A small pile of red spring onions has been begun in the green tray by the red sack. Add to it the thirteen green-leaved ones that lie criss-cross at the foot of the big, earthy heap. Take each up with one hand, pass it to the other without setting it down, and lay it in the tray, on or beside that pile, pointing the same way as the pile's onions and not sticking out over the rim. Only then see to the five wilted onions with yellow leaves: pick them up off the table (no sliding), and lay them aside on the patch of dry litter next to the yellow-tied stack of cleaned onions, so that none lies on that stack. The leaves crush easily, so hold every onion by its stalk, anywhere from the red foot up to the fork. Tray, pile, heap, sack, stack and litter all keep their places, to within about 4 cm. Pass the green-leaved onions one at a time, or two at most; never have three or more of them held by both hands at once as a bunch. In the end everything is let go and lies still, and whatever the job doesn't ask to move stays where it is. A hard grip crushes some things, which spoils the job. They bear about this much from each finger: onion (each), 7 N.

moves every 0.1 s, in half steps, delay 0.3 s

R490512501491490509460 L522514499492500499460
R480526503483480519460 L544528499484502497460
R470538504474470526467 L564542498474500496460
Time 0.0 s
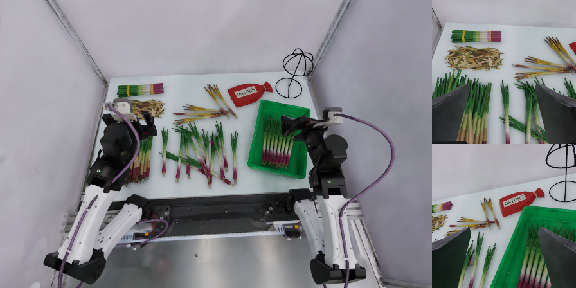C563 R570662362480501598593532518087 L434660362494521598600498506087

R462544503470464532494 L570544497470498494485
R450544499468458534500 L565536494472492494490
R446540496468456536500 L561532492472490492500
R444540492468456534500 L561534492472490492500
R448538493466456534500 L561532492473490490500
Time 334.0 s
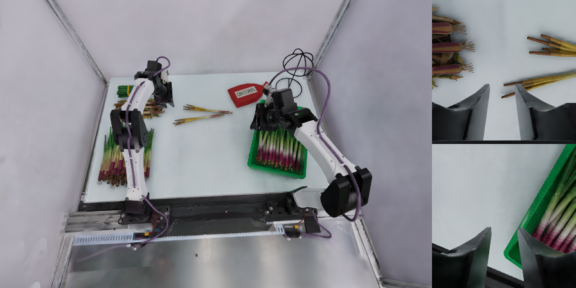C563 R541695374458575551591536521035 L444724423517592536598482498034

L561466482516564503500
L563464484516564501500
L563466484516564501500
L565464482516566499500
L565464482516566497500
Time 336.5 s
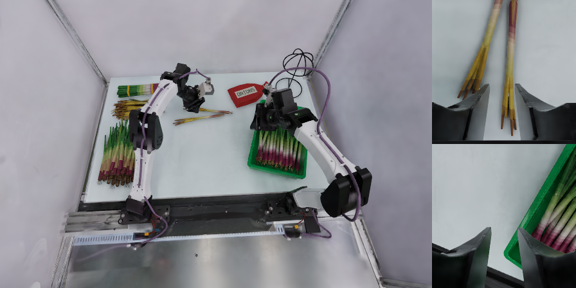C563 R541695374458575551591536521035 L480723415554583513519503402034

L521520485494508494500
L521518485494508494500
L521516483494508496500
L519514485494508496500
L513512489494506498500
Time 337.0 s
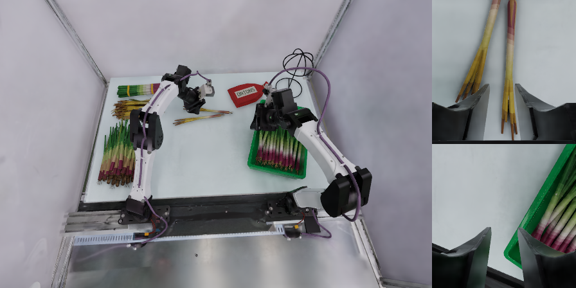C563 R541695374458575551591536521035 L480725414554583512517503402034

L505510492
L498504496
L496494500
L496490500
L496490502
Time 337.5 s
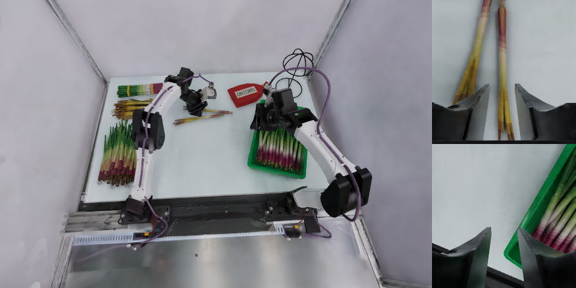C563 R541695374458575551591536521035 L483728412556582507513500401034

L496490504
L498490506
L498490506
L498494506
L498496504
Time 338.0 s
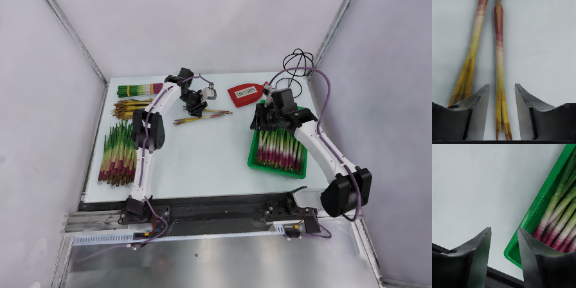C563 R541695374458575551591536521035 L483728412556583506513498401034

L498498502
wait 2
L506510502
L514520505
L512536507
L510548507
L510558503
L508558497
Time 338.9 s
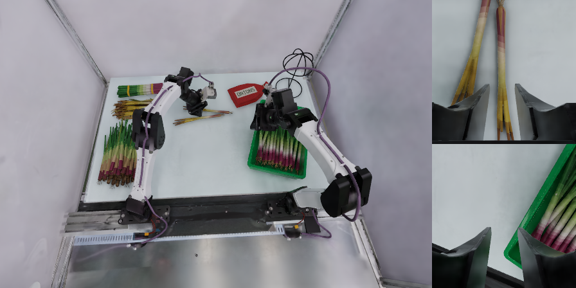C563 R541695374458575551591536521035 L483727412556582507513500401034

L508554497
L508548497
L506544496
L506544494
L506542494
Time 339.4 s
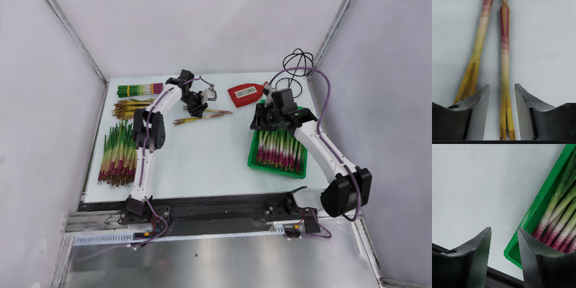C563 R541695374458575551591536521035 L484732414557582508513501401034

L506540494
L507540492
L507542490
L505542490
L505538490
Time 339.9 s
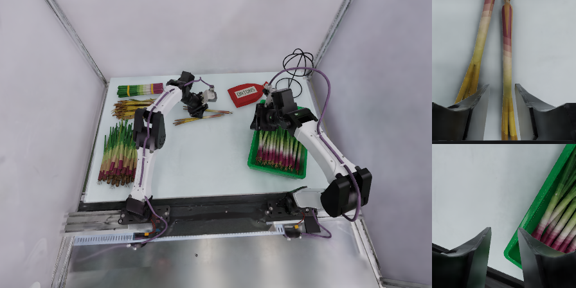C563 R541695374458575551591536521035 L484734414557582509513502401034

L505536490
L505532490
L505532490
L505530490
L505530490
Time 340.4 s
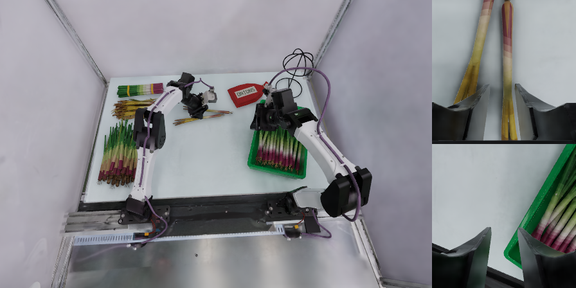C563 R541695374458575551591536521035 L484736414557582509513502401034

L505528490
L505520492
L504506496
L502502498
hold
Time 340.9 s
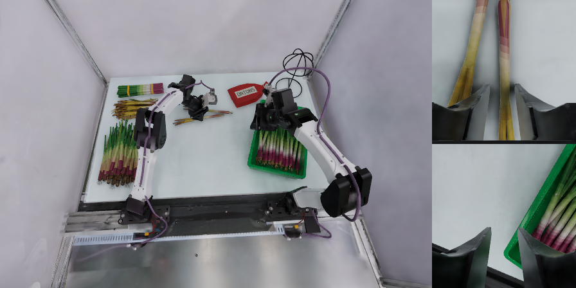C563 R541695374458575551591536521035 L484739413557582507513500401034

L502502498500502500477
L502502498500502500477
L502502498500502500482
hold
hold
